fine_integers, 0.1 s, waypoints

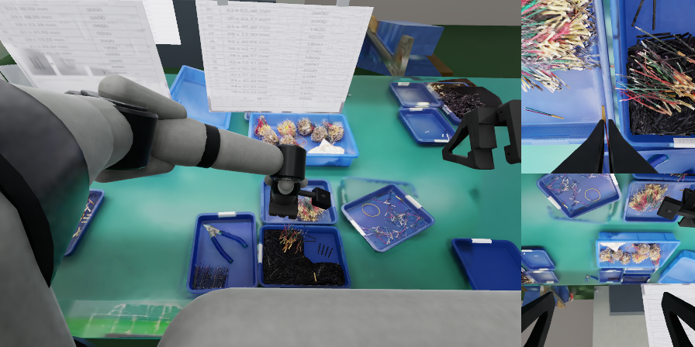R 319 -242 411, 54 4 -84, -3 100 2, 89. L 446 -2 69, 8 -3 -100, -99 10 -9, 3. Base. Camera 62 58 644, 68 0 -74, 1 -100 1
31924,-24194,41058,-285,25718,407,8947,44650,-240,6949,-20726,22995,-1166,314,0,0,0

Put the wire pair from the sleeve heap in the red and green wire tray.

31950,-24200,40961,-310,25729,389,8940,46815,25,6520,-18989,24220,-1484,0,-13,3,-4
